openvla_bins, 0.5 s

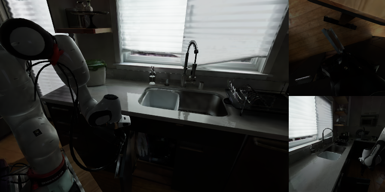R -166 304 861, -1 88 48, -84 -26 48, 1. Camera 568, 0 -89 -46

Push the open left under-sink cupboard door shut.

109 168 148 124 125 126 1
